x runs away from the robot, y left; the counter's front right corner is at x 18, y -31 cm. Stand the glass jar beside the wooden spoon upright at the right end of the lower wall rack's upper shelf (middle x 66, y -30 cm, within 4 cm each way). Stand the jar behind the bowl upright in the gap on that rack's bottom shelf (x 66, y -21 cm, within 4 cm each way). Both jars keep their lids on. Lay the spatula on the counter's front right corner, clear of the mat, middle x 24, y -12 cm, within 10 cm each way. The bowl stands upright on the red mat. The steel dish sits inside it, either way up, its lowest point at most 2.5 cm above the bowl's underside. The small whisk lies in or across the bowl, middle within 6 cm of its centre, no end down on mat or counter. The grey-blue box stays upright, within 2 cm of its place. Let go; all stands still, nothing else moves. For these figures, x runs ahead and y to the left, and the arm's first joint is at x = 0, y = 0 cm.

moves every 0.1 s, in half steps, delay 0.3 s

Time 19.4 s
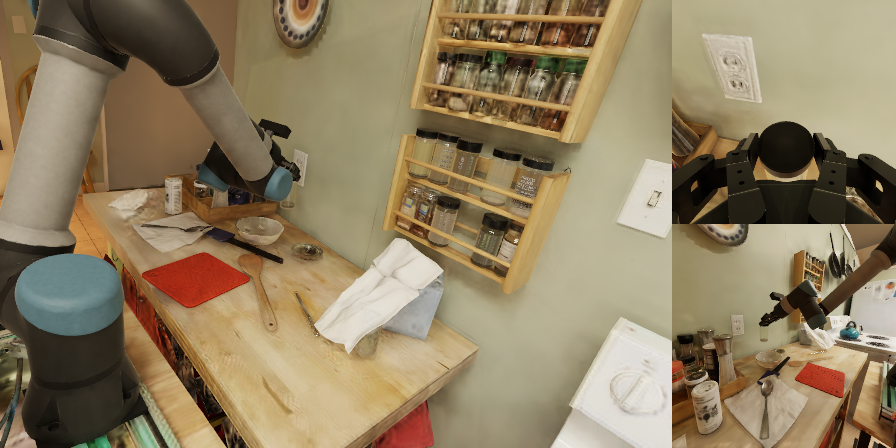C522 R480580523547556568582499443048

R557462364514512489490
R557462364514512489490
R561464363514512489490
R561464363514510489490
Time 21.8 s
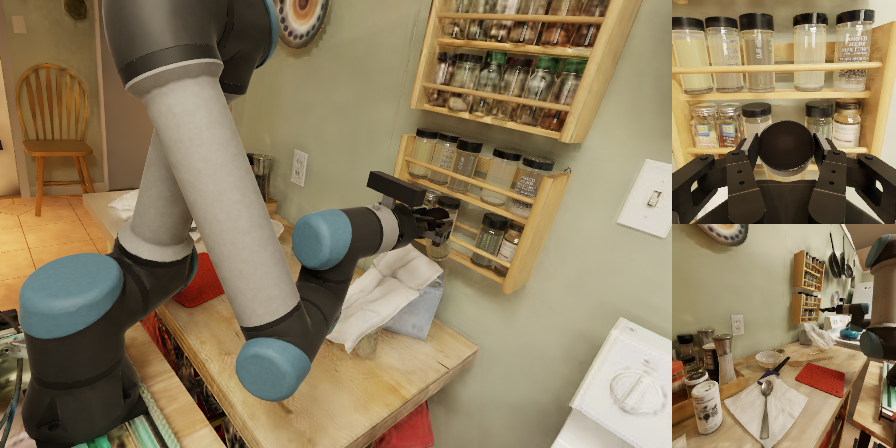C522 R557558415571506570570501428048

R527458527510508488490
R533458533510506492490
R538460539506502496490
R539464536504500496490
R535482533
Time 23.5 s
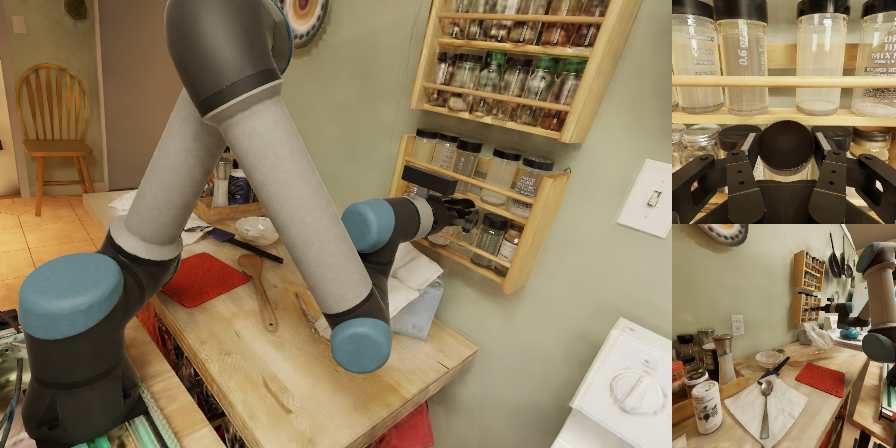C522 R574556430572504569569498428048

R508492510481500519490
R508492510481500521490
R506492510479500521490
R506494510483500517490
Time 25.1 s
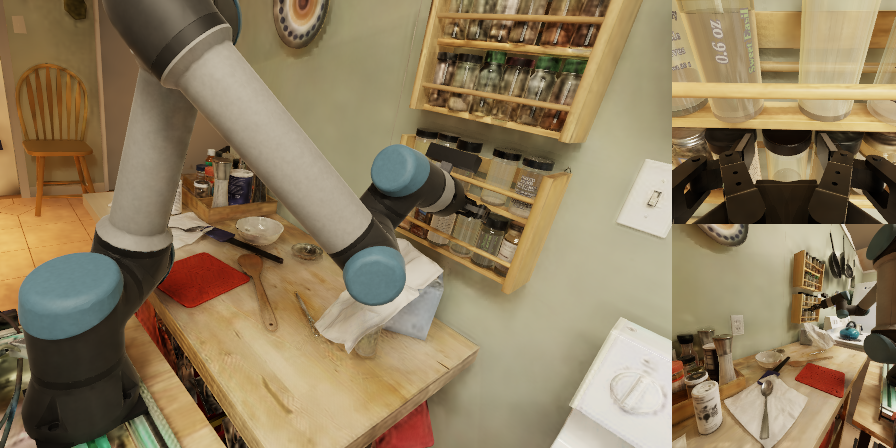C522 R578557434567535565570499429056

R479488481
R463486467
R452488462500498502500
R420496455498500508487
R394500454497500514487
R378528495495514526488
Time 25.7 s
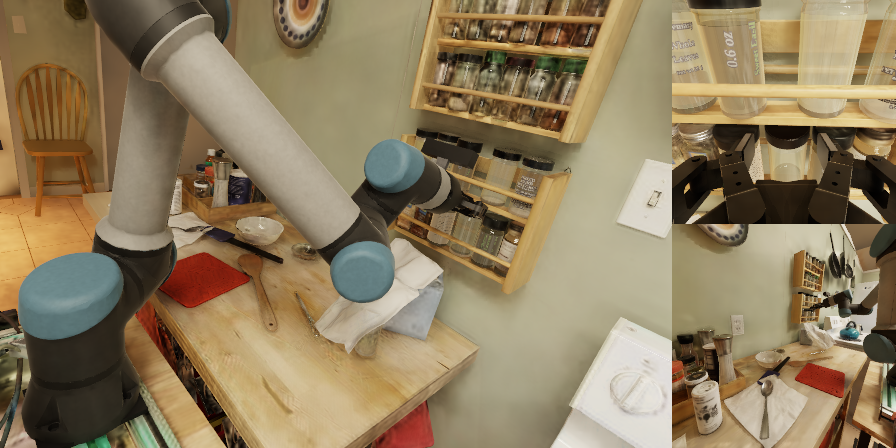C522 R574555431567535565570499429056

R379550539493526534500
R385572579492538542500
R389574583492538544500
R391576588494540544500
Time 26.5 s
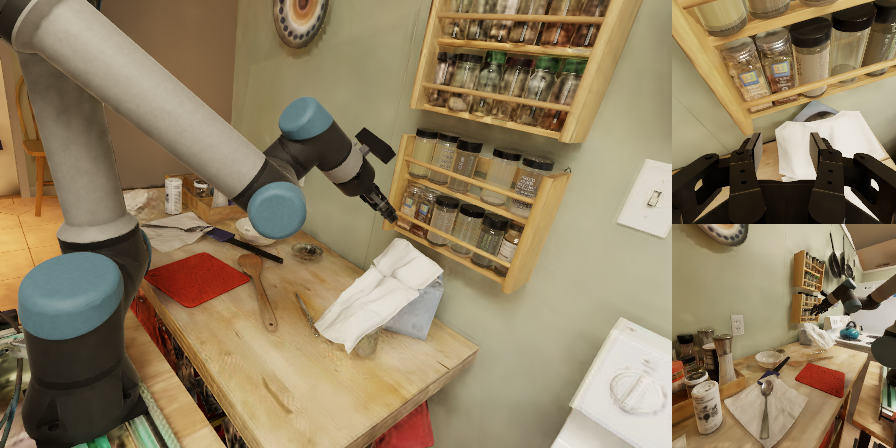C522 R536569441564563544544516412043

R393574588494538542500
R393572588492538542500
R393574588492538542500
R396574590492540544500
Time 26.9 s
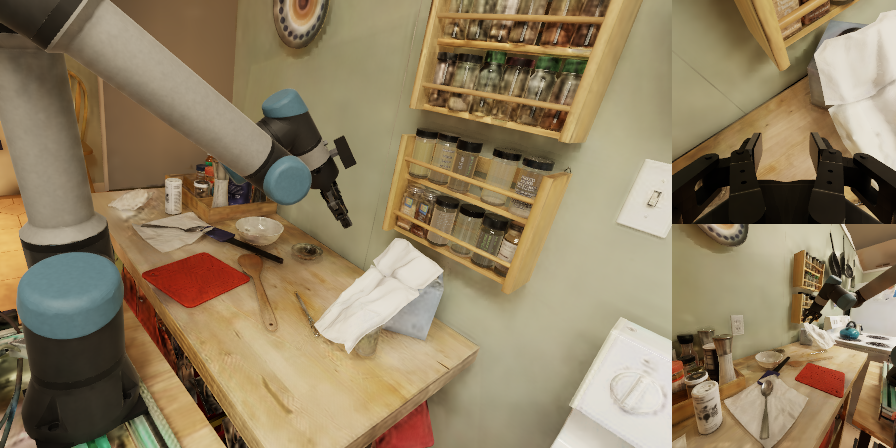C522 R517582457552581526517520403043

R393574588492540544500
R393572588492538544500
R393572588492538542500
R405566580494534538500
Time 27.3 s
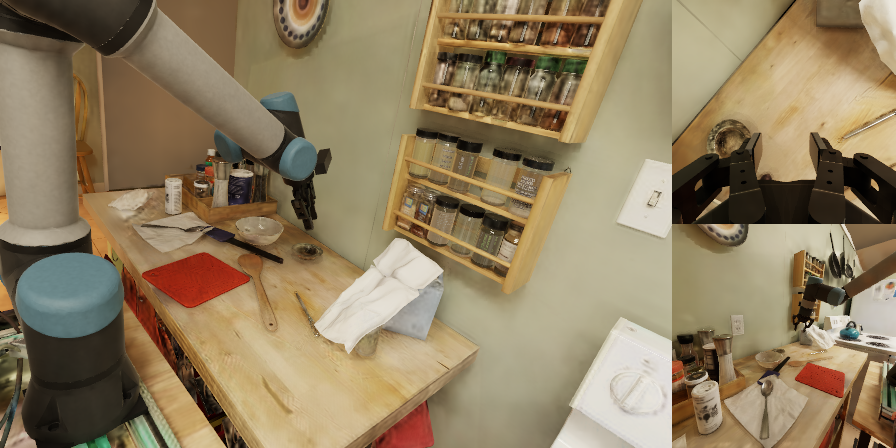C522 R497595474533594511488516402043

R415560571493530534500
R440542548497520524500
R457530536497516516500
R481516515498508508500
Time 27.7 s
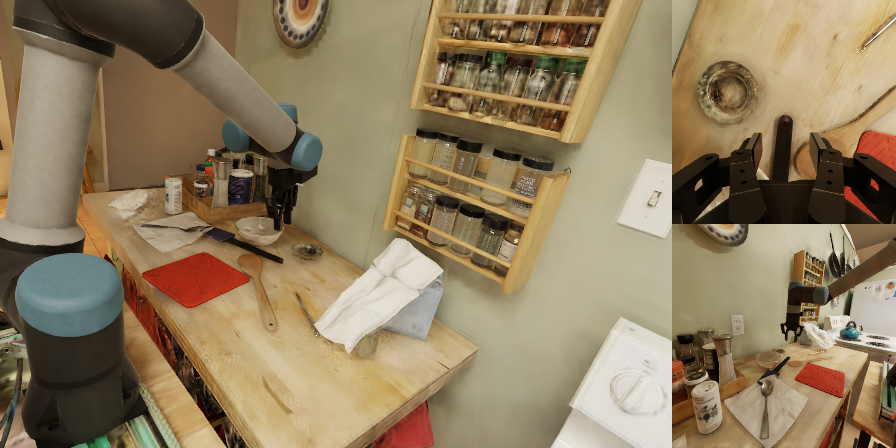C522 R479606489509600502463505407043

R490510508
R498506500
R500504500
R500504498
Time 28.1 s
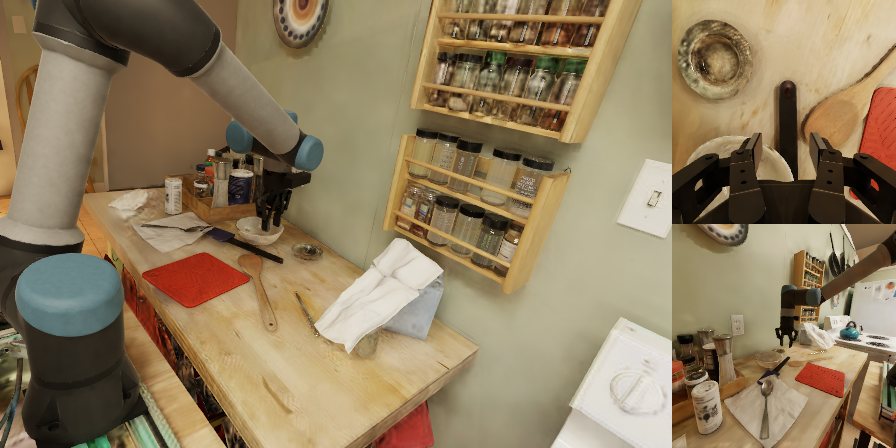C522 R473611495500600500455500411043

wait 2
R506514494500500500495
R514524489500500500495
R521546483500500500495
R525560481
R517572483
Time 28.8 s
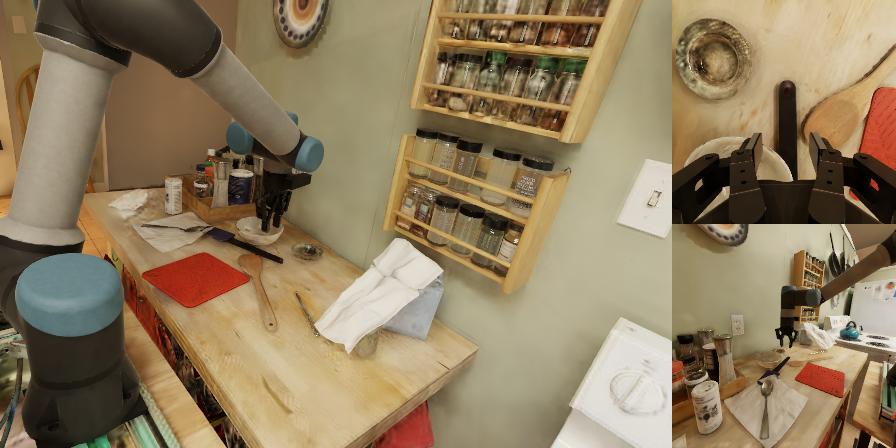C522 R473612494500600500455500411040

R510570490
R502560496
R500552498
R500540498
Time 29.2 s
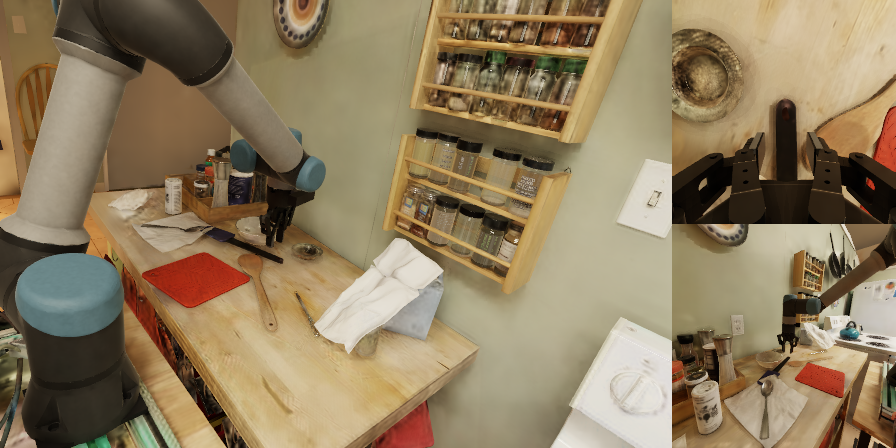C522 R477622492500600500455500411038

R500534496
R498518496
R498510498
R500502498500500500462
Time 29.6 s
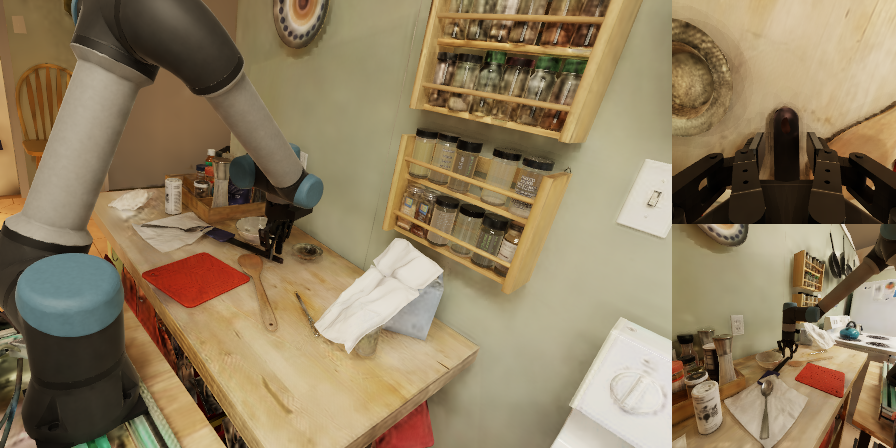C522 R477631492500600500455500411038

R502502498500500500462
R502500498500500500464
R502498496500500500478
R502496496500500500477
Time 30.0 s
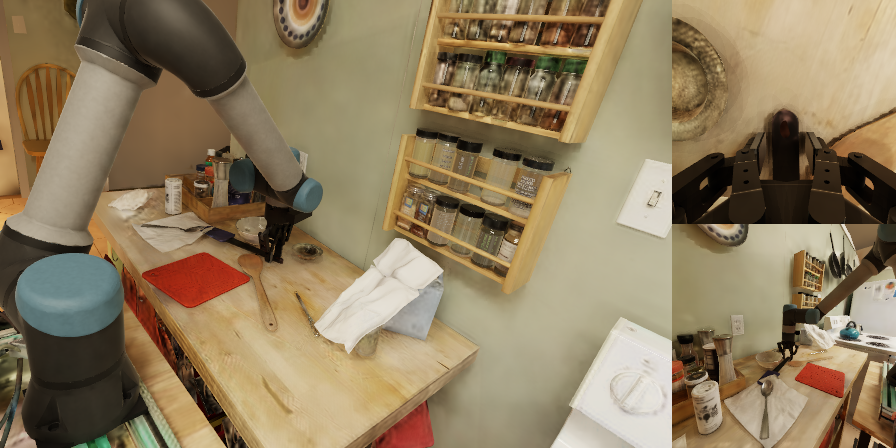C522 R477632491500600500455500411030

R502494498500500498477
R502490498
R502486500498500496490
R502486500
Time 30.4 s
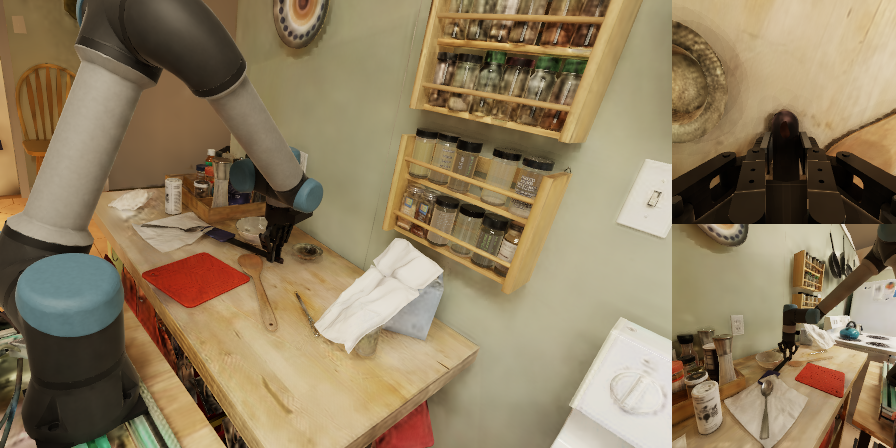C522 R477632491500600500454500411023

R500490500
R500494500
R500494500
R500496500
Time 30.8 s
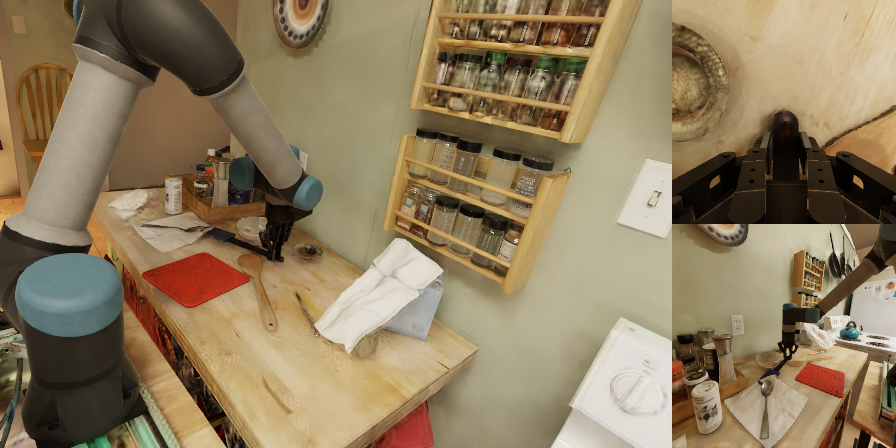C522 R477631491501600499454499411023

R500496500
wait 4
R502488492498500496490
R505476482496500492490
R512474455496500492490
R517482435
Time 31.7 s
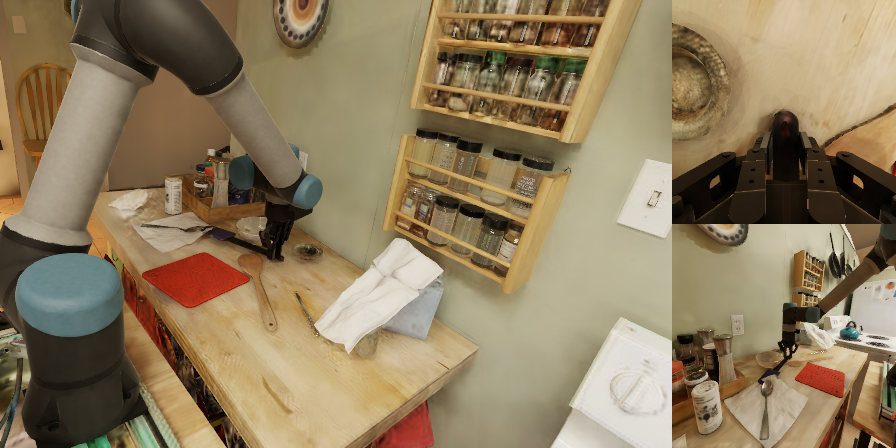C522 R477630491501600499454500411023

R521486419
R521484419
R519452423502500504490
R517422431504500508490
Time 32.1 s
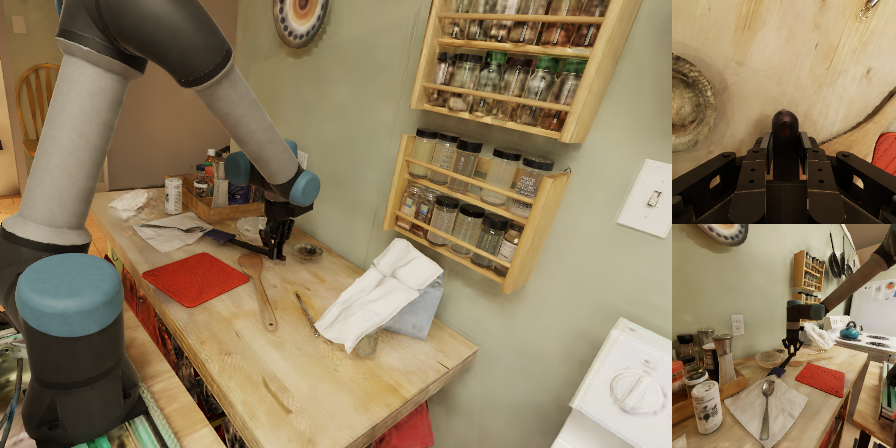C522 R480626483505600497454500411023

R521412415506504510490
R524430395504508508490
R527464367502514504490
R528488359500516502490
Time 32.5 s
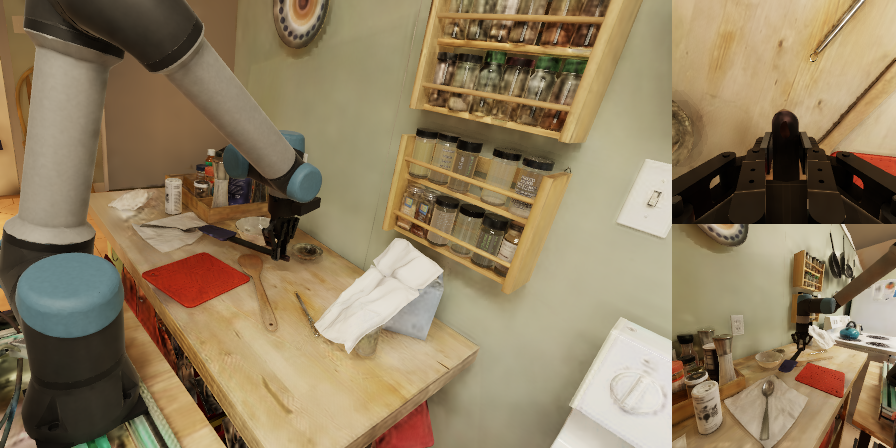C522 R483617469502600499454500411023

R528506351500518502490
R530508351500518500490
R528508351500520500490
R528508351500520500490
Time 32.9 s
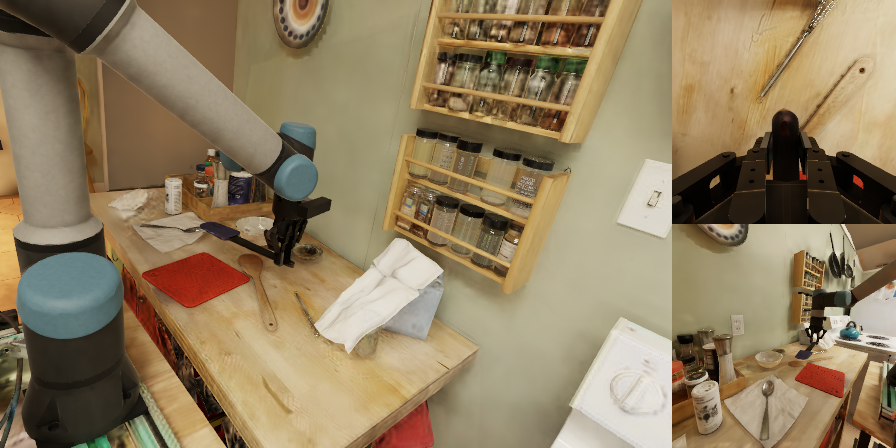C522 R488610446500600500447500415023

R528506351500518502490
R528508351500518502490
R528508351500518500490
R528508351500518500490
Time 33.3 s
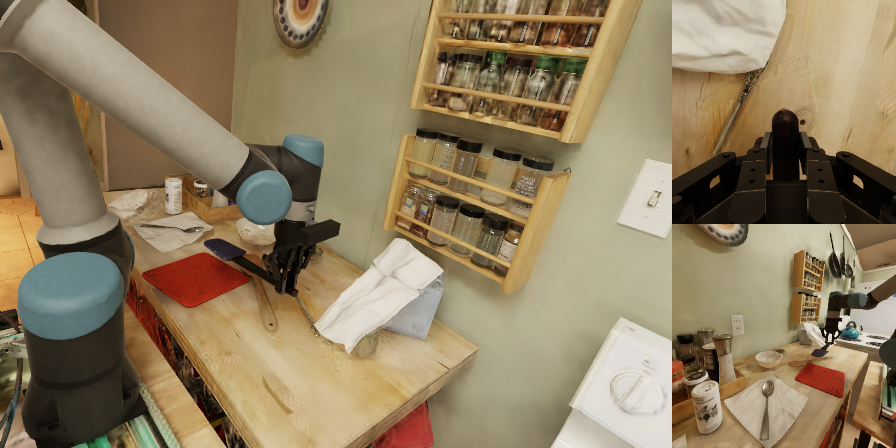C522 R493611419500600500437500422023

R526508351500518500490
R528508351500518502490
R526512355500518502490
R526514357502518502490
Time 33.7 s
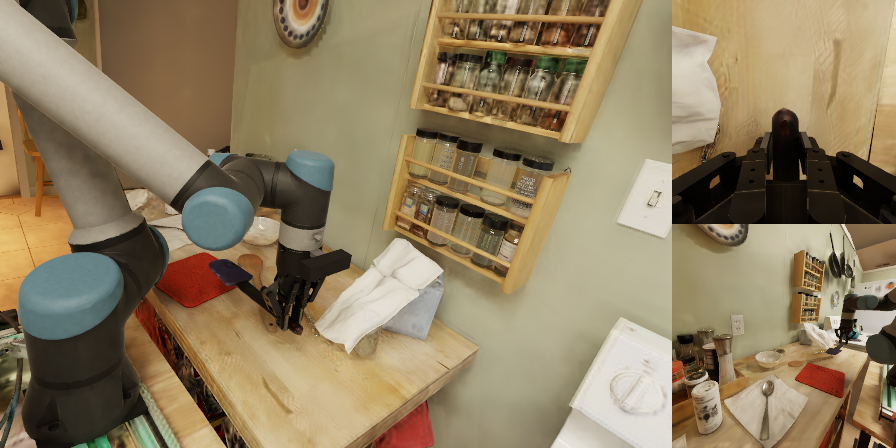C522 R498613392500600500429500430023

R518540389502514500490
R515564417500510500490
R507580464
R501576484
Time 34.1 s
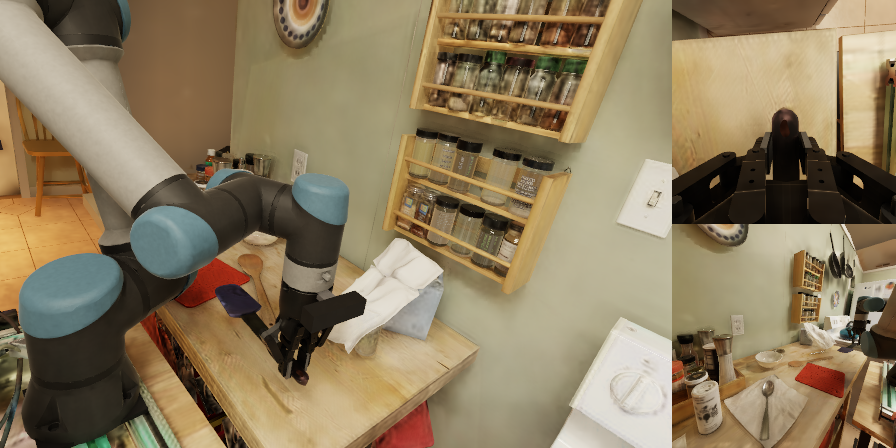C522 R503615366500600500421500438023

R498558500
R498546500
R500524500502500502515
R498516502502500502515
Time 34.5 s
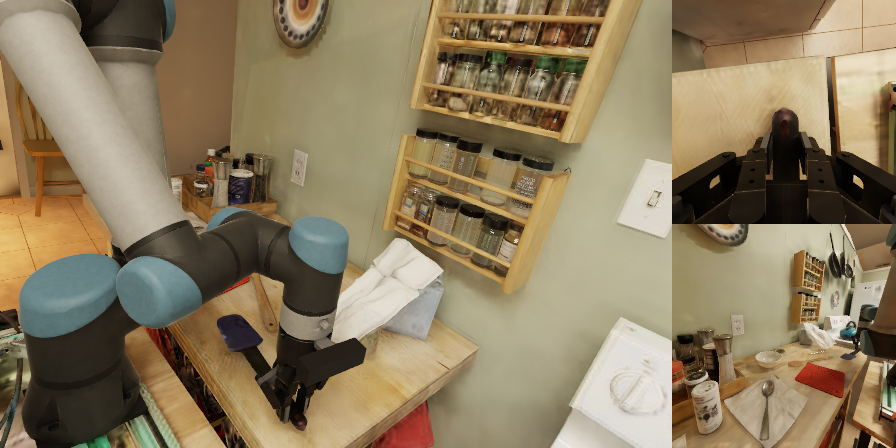C522 R505627359500600499420500441023

R498504500502500500515
R500504500500500500509
hold
hold
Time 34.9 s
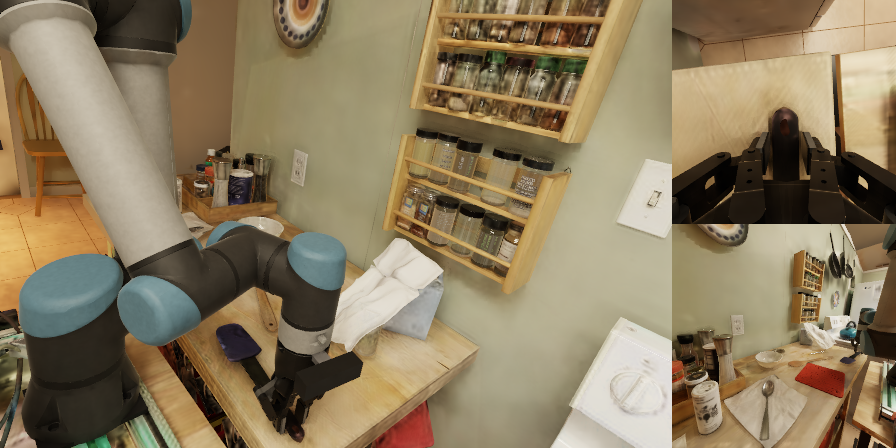C522 R504631359500600500420500441034

hold
hold
R500480500
R500460500
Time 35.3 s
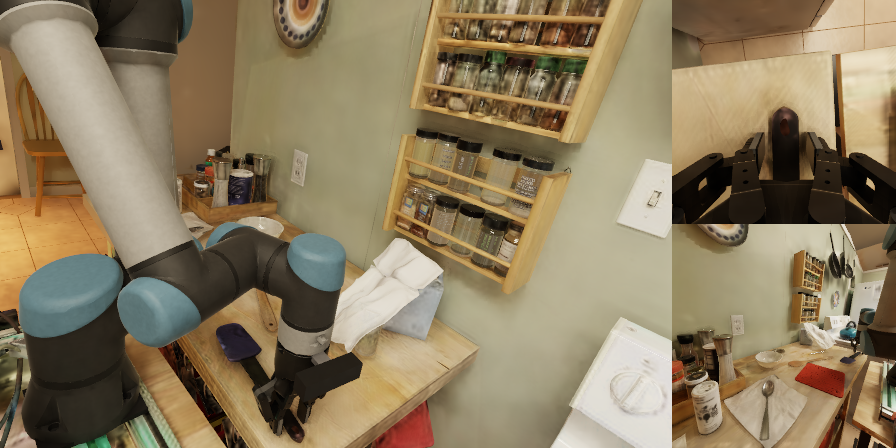C522 R504632359500600500420500441038

R498418510502496500500
R497392522502492500500
R487404573508476498490
R479438615512460498490
R472474649516448497491
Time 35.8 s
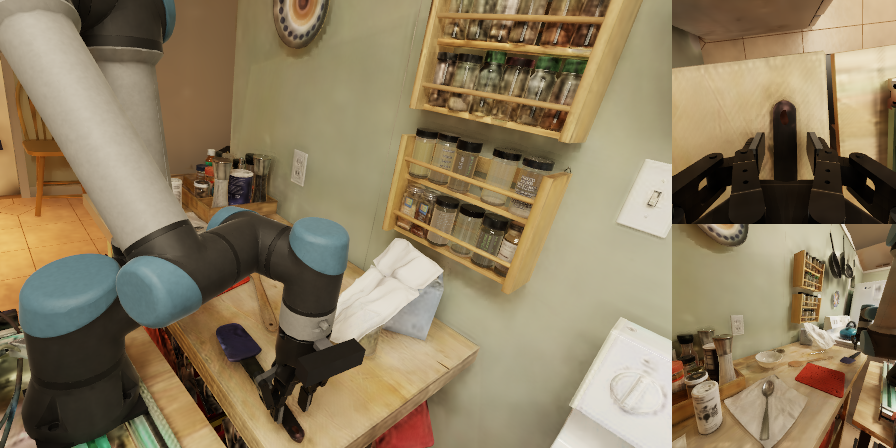C522 R504623360499600501420500440038

R470484651516448497500
R468492653518448497500
R468492651518448497500
R470490651516446499500
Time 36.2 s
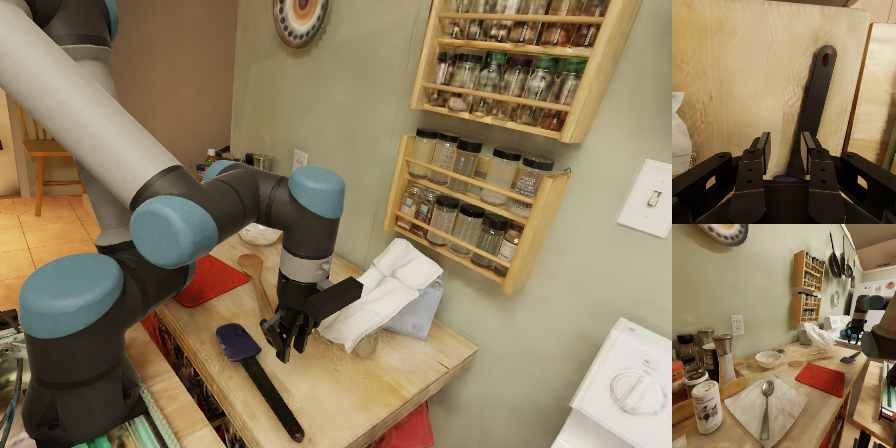C522 R500612380499600508437506423028

R470490651516446499500
R470490653516446499500
R468492653518448497500
R468492653518448497500
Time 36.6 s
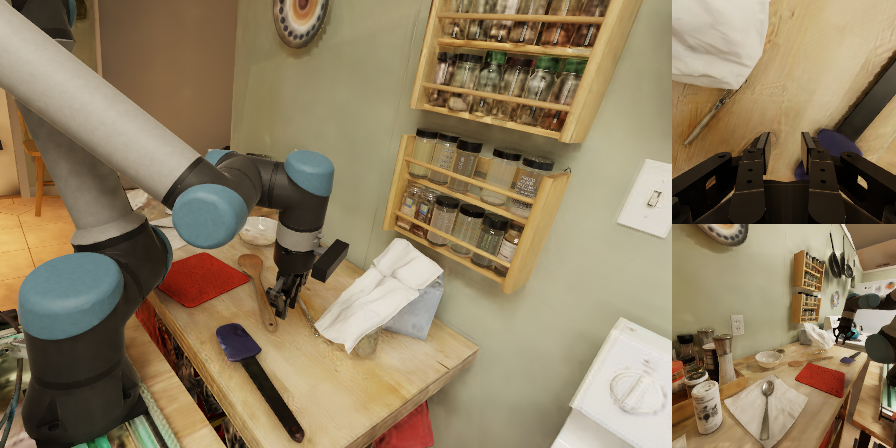C522 R494611407496598518465515407028

R468492653518448497500
R470492653516446499500
R468492653516446497500
R468492653516446497500
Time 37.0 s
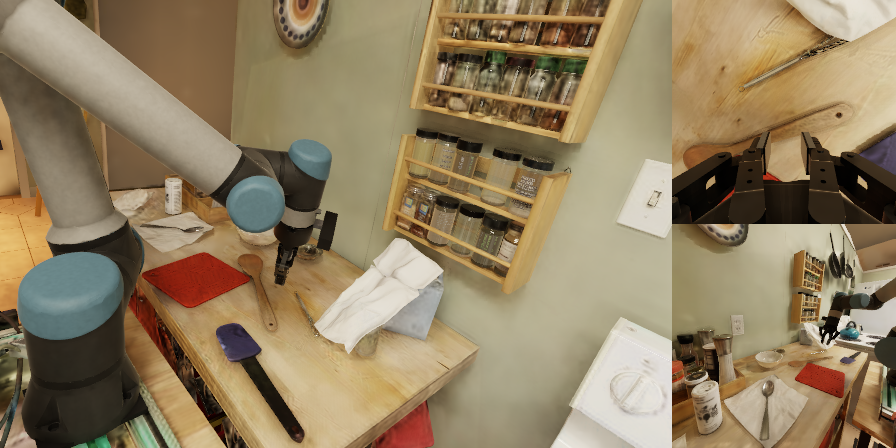C522 R488610435489596526497526403028

R468492653518448497500
R468494653518448499500
R468494651518448499500
R471494633514454499500
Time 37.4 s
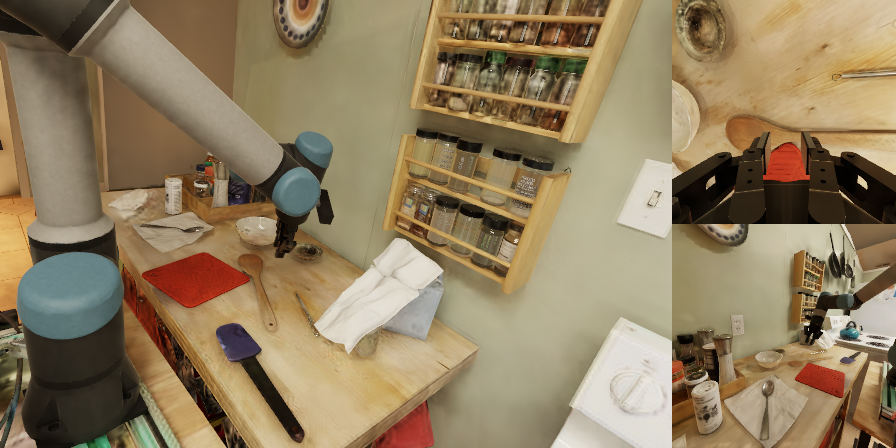C522 R482608462481593530529535411028

R475494615512460500500
R481496583508472500500
R484498561508478500500
R493500528504490500500
